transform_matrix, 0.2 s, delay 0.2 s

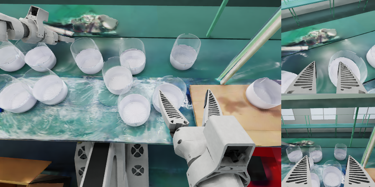R 122 -343 413, 94 -2 -35, -2 -100 -2, 119. L 573 159 225, 66 -16 -73, -34 -93 -10, 72. Base. Camera -46 -223 747, 46 -1 -89, -3 -100 -1
right matrix: 0.352 -0.024 0.935 0.122 -0.025 -1.000 -0.017 -0.343 0.935 -0.017 -0.353 0.413; gripper: 0.119
left matrix: 0.664 -0.343 0.664 0.573 -0.317 -0.934 -0.165 0.159 0.677 -0.101 -0.729 0.225; gripper: 0.072
base: 0.000 0.000 0.000

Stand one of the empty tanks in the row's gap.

right matrix: 0.352 -0.024 0.936 0.122 -0.025 -1.000 -0.017 -0.343 0.936 -0.017 -0.352 0.413
left matrix: 0.664 -0.346 0.663 0.573 -0.318 -0.933 -0.168 0.151 0.677 -0.100 -0.730 0.224
